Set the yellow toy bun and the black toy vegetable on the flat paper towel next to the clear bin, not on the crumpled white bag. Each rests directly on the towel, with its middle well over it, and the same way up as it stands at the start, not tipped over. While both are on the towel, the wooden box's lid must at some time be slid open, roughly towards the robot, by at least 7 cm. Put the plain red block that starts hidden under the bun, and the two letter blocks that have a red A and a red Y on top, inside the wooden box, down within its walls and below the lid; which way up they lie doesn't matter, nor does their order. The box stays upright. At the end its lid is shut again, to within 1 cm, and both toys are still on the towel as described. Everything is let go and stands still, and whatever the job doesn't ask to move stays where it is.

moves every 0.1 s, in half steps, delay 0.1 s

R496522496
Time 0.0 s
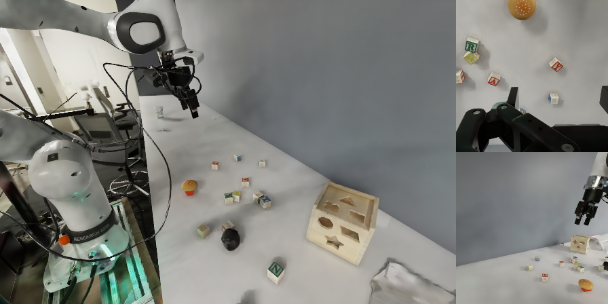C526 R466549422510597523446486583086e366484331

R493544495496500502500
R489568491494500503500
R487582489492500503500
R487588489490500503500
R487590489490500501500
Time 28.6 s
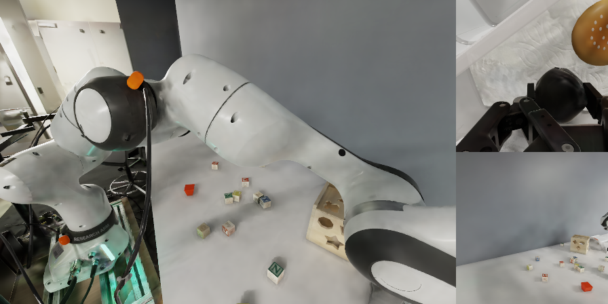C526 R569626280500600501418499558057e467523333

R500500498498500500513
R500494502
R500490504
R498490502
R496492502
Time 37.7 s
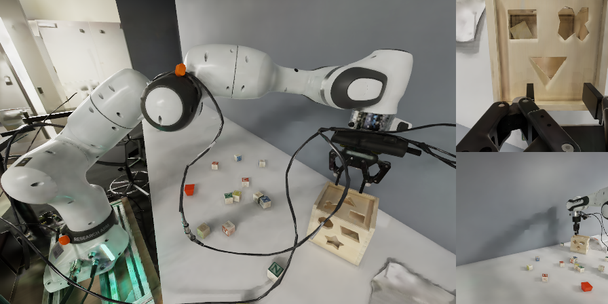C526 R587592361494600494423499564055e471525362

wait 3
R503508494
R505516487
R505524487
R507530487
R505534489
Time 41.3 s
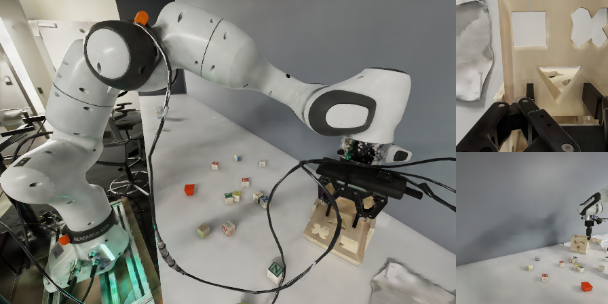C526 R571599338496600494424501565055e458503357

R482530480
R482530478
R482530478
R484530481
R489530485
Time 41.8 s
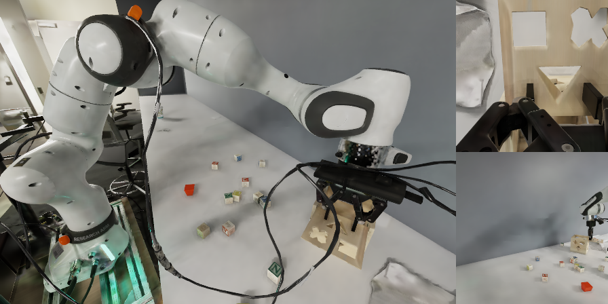C526 R569599336496600494424501565055e456501356

R491528491
R493530493
R495530492
R495530492
R495530492
R495530492
R493506495
R492482497
R479460508500492504500
R468438519500490504500
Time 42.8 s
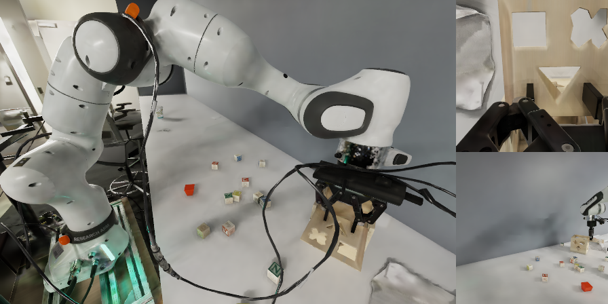C526 R568599335496600493423501564055e454499356

R449436537502488502510
R435442551502486502510
R421462560504484502508
R416480562504484502500
R415496560504484500500
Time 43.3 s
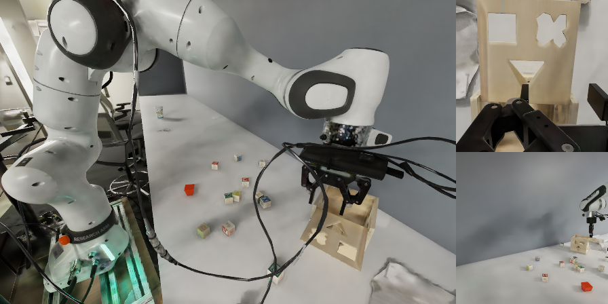C526 R558590344495600493419500558065e446492357

R419504556502482498500
R421508554502482498500
R421508554502482498500
R423508554504482498500
R425506553504482496500
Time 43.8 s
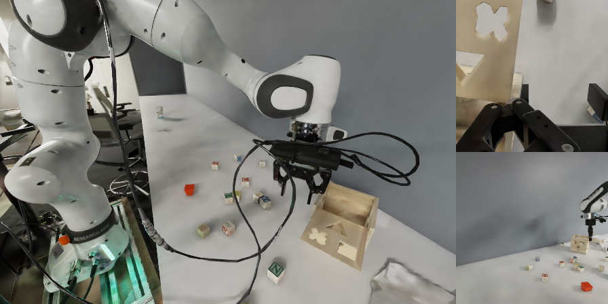C526 R543594355495600494413499549065e434484358

R427504553504482496500
R427504551504480496500
R429502551504480496500
R428502549504480496500
R430502549504480496500
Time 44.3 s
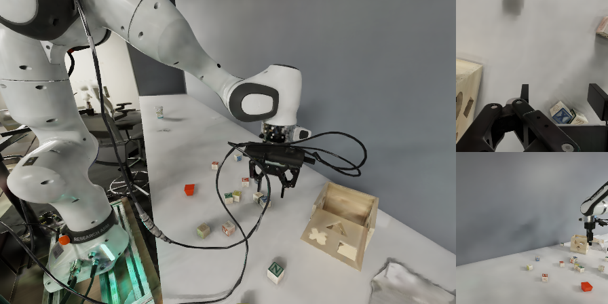C526 R528598366496600495408498539065e424480357

R432500549504480496500
R432500549504480496500
R434500549504480496500
R434500549503480494500
R434500549503480494500
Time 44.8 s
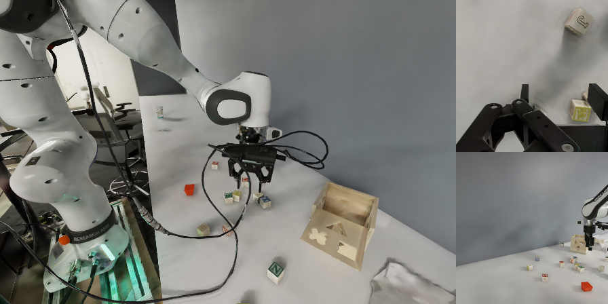C526 R515601375496600496404498528065e415477356

R434500549504480496500
R436498548504480496500
R438498548504480496500
R438498548504482496500
R438498548504482496500
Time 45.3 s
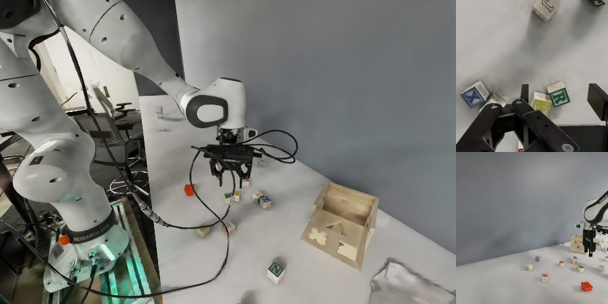C526 R498605386497600496401498515065e405475355

R438498548504482496500
R439496550504484496500
R441496550506484495500
R441496552506486495500
R439496554506488495500
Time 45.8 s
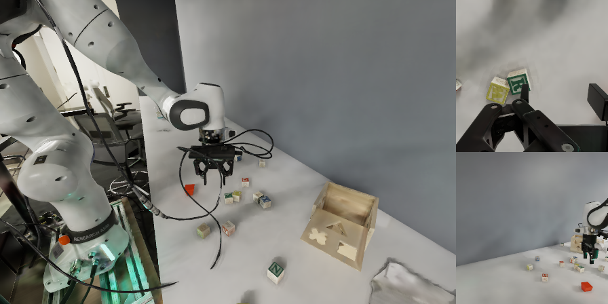C526 R483609394498600496400498502065e398475353

R437496558508490495500
R436496560508490497500
R436496560508492497500
R439496558508494497500
R460490548506498497500
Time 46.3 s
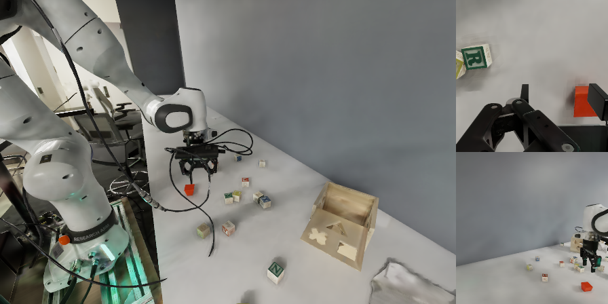C526 R468612403499600497400498491065e392475351

R468488543506500497500
R476488541506502497500
R478488542506502499500
R480488540506502499500
R491484535506504499500
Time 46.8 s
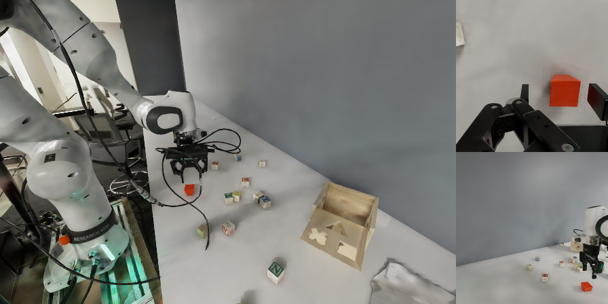C526 R460614407499600497401499487065e390475350

R495484533506504497500
R499482530506506497500
R497484530506506499500
R495484533506506499500
R495484533506506499500
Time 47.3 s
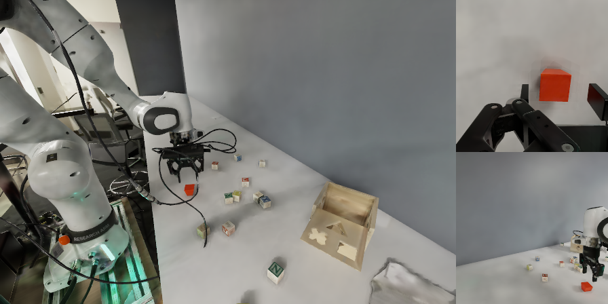C526 R457615409499600497401499486065e389475350

R495484533506506499500
R501482530506506499500
R505480528506506497500
R510480525506506497500
R510480525506506499500
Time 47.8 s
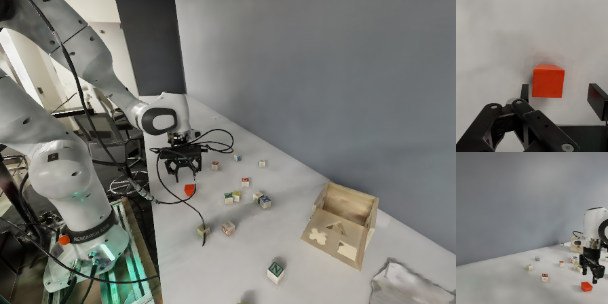C526 R455615410499600497401499486065e389475349

R512480523506506499500
R512480523506506499500
R512480521506504499500
R510484517
R507490511
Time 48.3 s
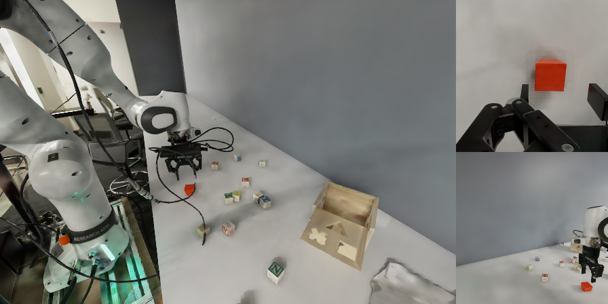C526 R456613412500600500401500488065e388475349

R503496506
hold
R498504498
R498504496
R498504498
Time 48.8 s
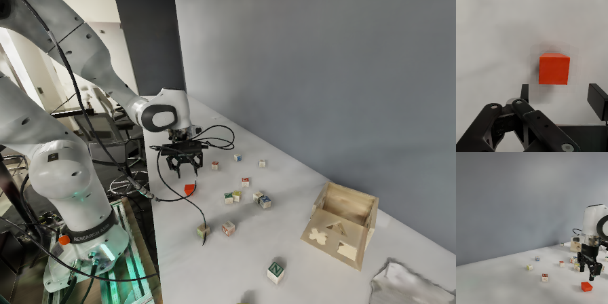C526 R457612413500600501401500488065e387475349

hold
hold
hold
hold
hold
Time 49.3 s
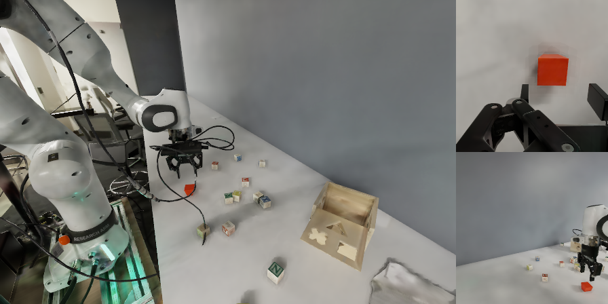C526 R456612413500600500401500488065e388475349

hold
hold
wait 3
R502520496500504500500
R501540492
R501562492500506498500
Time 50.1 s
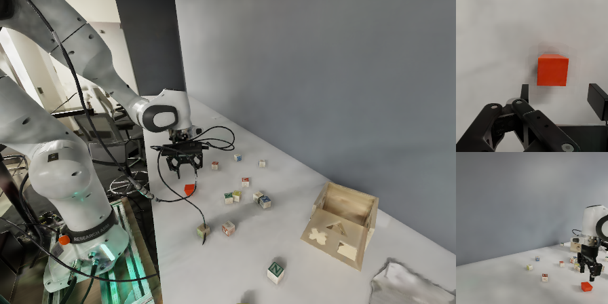C526 R456613413499600500401499488065e389475350

R503578492500508498500
R503576490500508498500
R505568489498508498500
R505546491498506496500
R507526493500504496500
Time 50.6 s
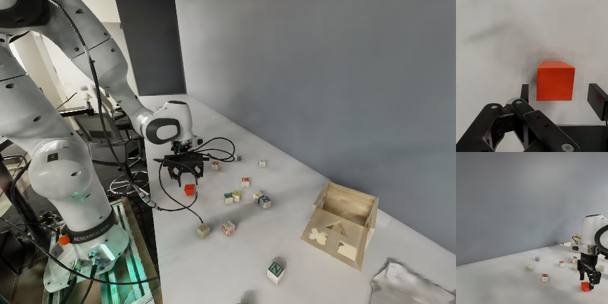C526 R455625412497600500401497490065e398475357

R508512495499504494460
R510502495499504494460
R510500495499502494460
R510500495499502494460
R508500495500502496460
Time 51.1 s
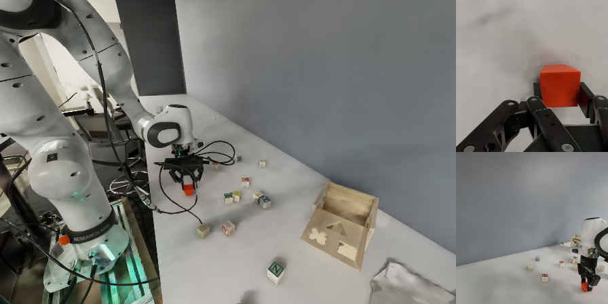C526 R456626413498600499400498491041e401475359

R503500494500502496460
R503478494500502498460
R501454494500500498460
R515432489
R528414481
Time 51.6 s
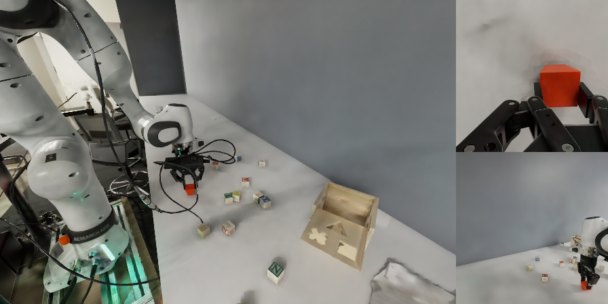C526 R457625412500600499400500492041e399475358

R547412471
R561420464
R570434459
R574446457500496504490
R576456458501496506490
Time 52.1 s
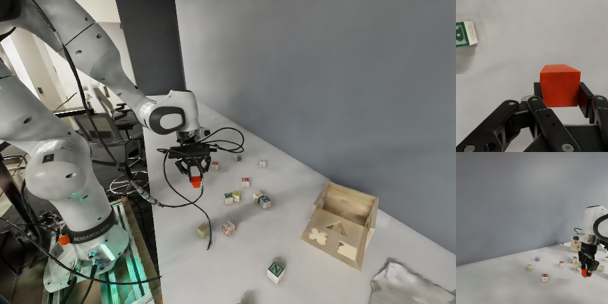C526 R469611407502600500400502494041e392475351

R579460460501494506490
R579464462501494506490
R581468462499494506490
R581470464499494506490
R581472464499494508490
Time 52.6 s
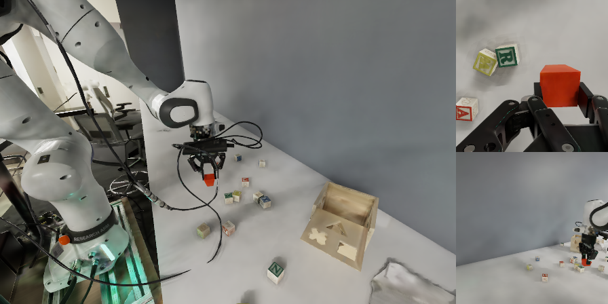C526 R483604399503600500400503494041e394475351

R583472464499494508490
R583472464499494508490
R585472464499494506490
R585472464499494506490
R585472464499492506490
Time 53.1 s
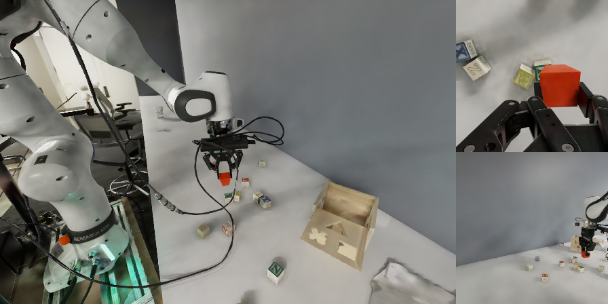C526 R499599392503600500400503494041e401475353

R585472464499492508490
R585474464499494508490
R585474466499494508490
R585474466501494508490
R585474468501494508490
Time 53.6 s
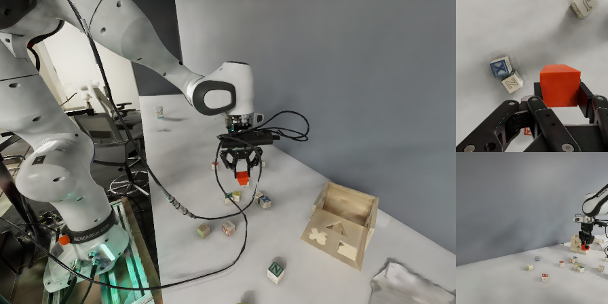C526 R514593384503600499400503494041e408476355

R585474470501494508490
R586474472503494508490
R586474474503494508490
R586474476505494508490
R586476478505494508490
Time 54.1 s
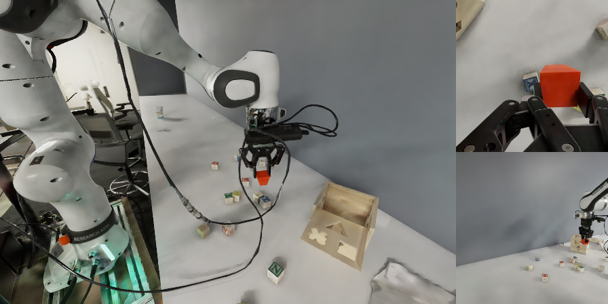C526 R529588376503600497400503493041e417478357

R586476478505494508490
R586478478505494508490
R588482477505494508490
R590488477507494507490
R594494477507494507490
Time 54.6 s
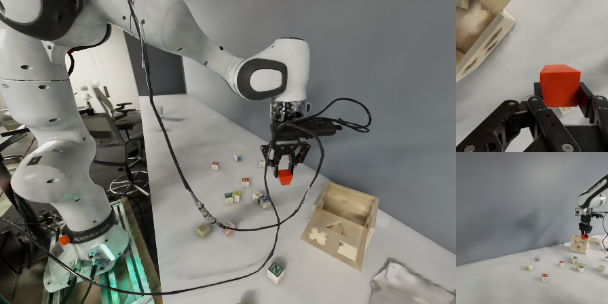C526 R544583368503600497400503493041e428481359

R594500477507494507490
R596504479505494508490
R596506479505494508490
R599508480505494506490
R599510480505494506490
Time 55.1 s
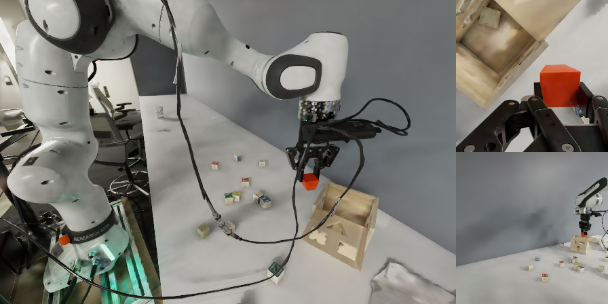C526 R559583360502600497400502494041e441488360

R595512483507492505490
R574510493507492505490
R566510498507492505490
R559508502505492506490
R555506507506492503490
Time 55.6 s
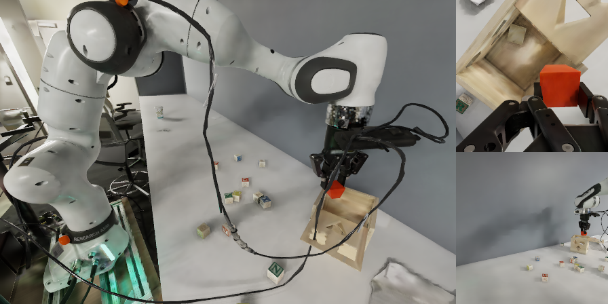C526 R572585354501600497400501494041e452497360

R549506509506492503490
R536506515506492503490
R530504517506492503490
R526504520506492503490
R526502520506492503490
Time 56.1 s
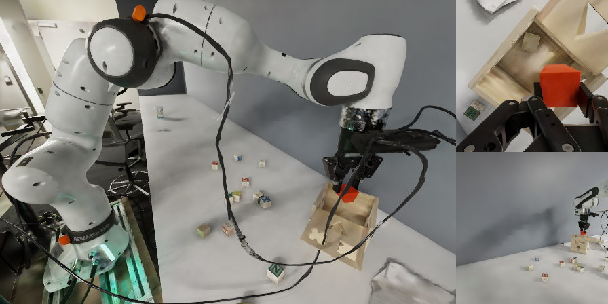C526 R578585351501600496400501495041e458503359

R524504518509490505490
R524504518509490505490
R526506518508492503490
R520506520506492503490
R515504527506492503490
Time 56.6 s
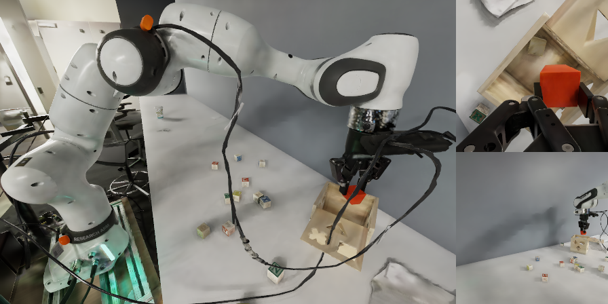C526 R581586349501600496400501495041e461506359

R509504529508490503490
R507502529508490503490
R503500530508490503490
R503500530508492503490
R502502524506494503490
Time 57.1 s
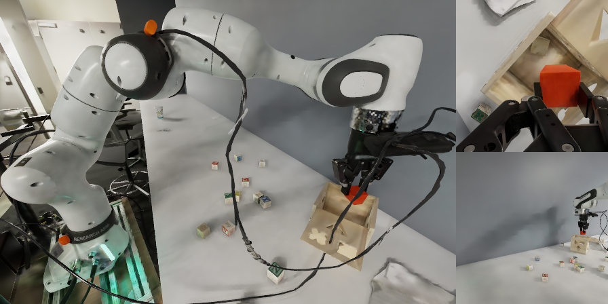C526 R582586351500600498400500493041e462508359

R504502516
R503502508
hold
hold
hold
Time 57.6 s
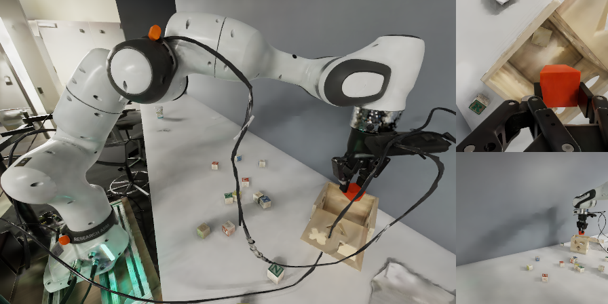C526 R583586353499600500400499491041e463510359

hold
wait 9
R496522502
R494544505
R496570504500498498490
R501588506
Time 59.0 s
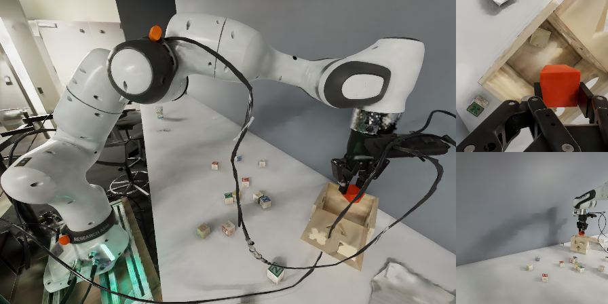C526 R582589353498600500400498491041e464511359

R502598504
R502600504
R502598504
R505594506
R505568508
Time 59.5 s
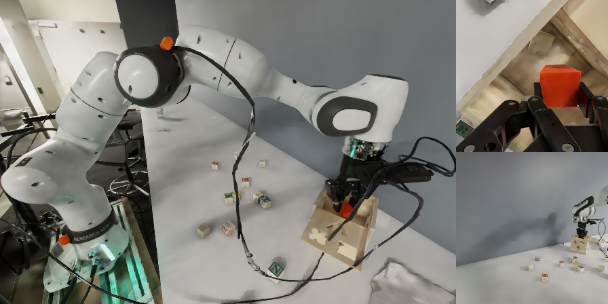C526 R581605352498600499400498491041e465513360

R505560508
R507550507
R507548507
R507546507
R507534507
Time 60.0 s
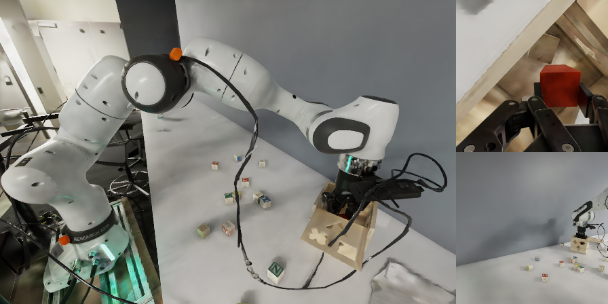C526 R581615352498600499400498491041e467515360

R507530507
R505532506
R507538505
R505544506
R505550506
R505554506
R504554504
R504552504
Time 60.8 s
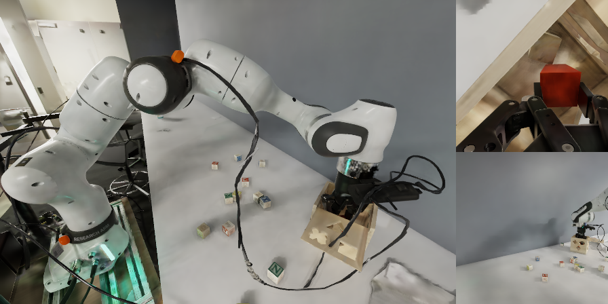C526 R582616353499600499400499491041e467516361

R504552502
R502552502
R502550502502498498514
R502550502502498498509
R502550502502498498509
R504544502
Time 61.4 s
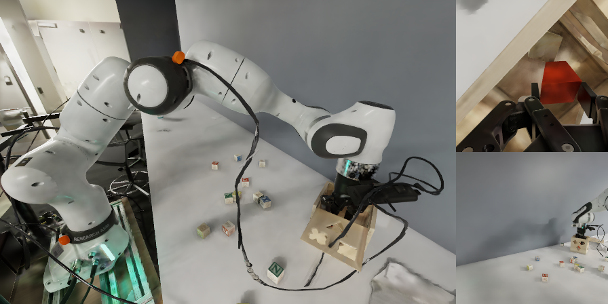C526 R581620353499600499400499491050e467517361

R504522504
R504498504
R504482502
R502478502
R500480502
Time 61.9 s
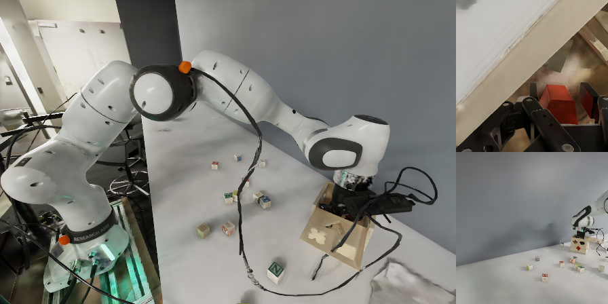C526 R582625353500600499400500490049e469519360

R498486502
R496494500
R494500501
R492504499
R492504499
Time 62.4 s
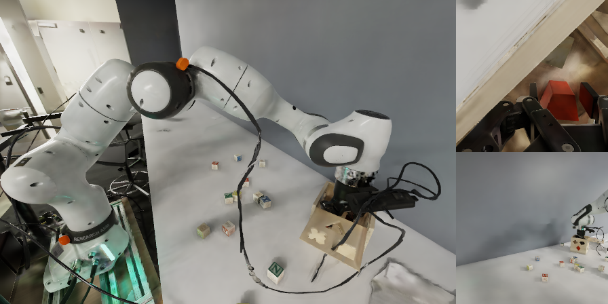C526 R583622353501600500400501490049e468518360

R494504499
R496502500
R498502500
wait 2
R500478500
R500454500
R500426500
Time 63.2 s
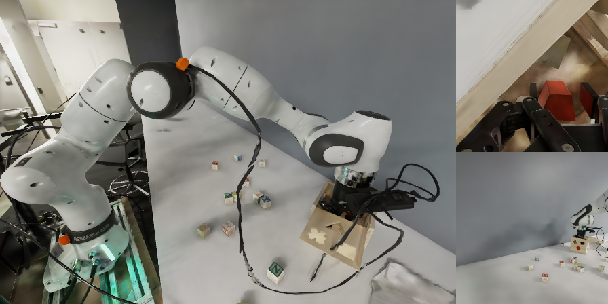C526 R582621353500600500400500490049e467517360

R502404500
R502394498
R504394496
R503398492
R505402489
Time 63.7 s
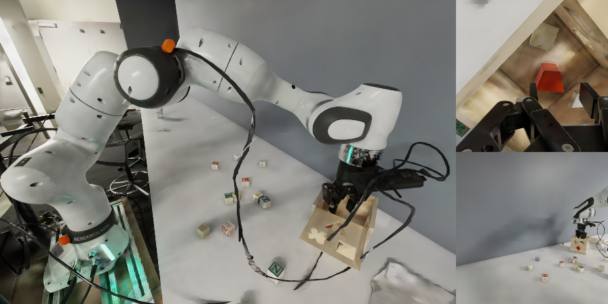C526 R581604355500600502401500490049e464511359

R498408496494500501500
R490412505494502501500
R474432525492504501508
R460448542492504501508
R445474558492506501506
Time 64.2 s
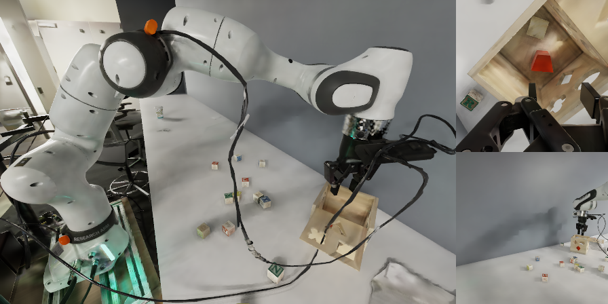C526 R579588357500600503401500489058e459505360

R432494565492508501500
R428510563492508499500
R429520559494508497500
R429524555494508497500
R429526553494510497500
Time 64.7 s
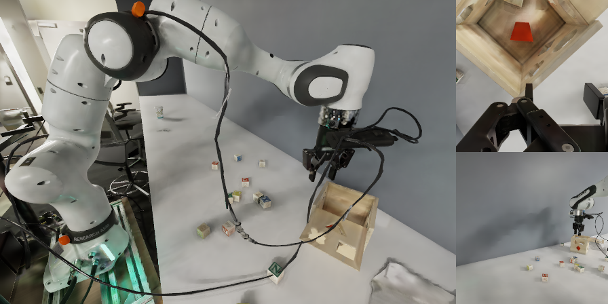C526 R567590371497600502400498491058e452497364

R431524553493510495500
R433524555493510495500
R435522555495508494500
R435522555495508492500
R437522552495508492500
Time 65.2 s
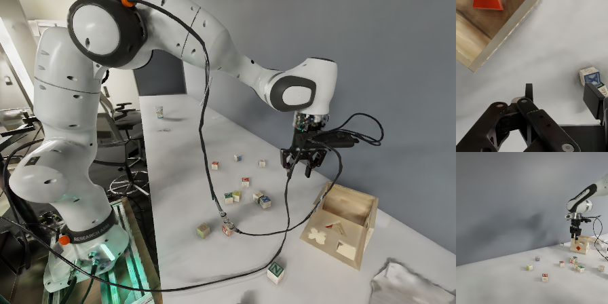C526 R555595384497600502400497493058e444491366

R437522552493510493500
R439520554493510493500
R441520554495510492500
R443520554495510492500
R443522552495508492500
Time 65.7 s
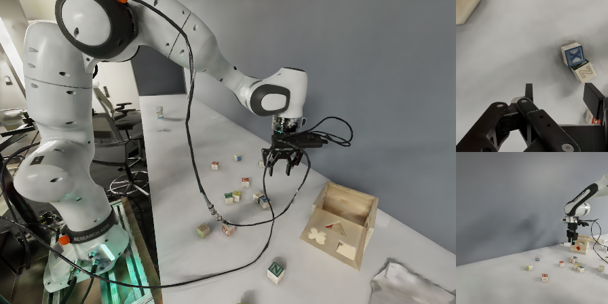C526 R543601396497600501400497496058e438488368

R445522552495508492500
R445524554495508492500
R447524553495508492500
R447524553497508492500
R449524553497508492500
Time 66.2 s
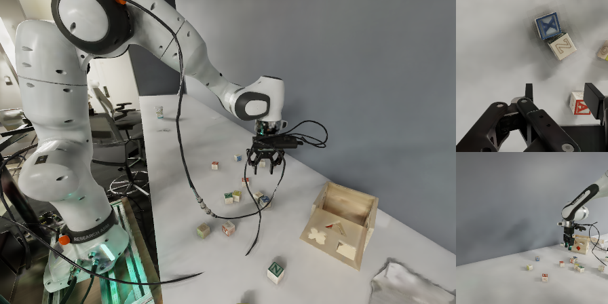C526 R530607408496600501400496499058e434486370

R453524551497508492500
R469514535497508492500
R475512531497508492500
R482508526497506492500
R484508524497506492500
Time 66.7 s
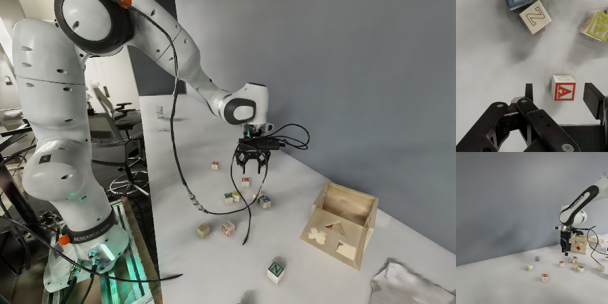C526 R521612417496600501400496500058e432485372

R486506523497506492500
R495502515497506492500
R499500512497504492500
R503498510497504492500
R501498510497504492500
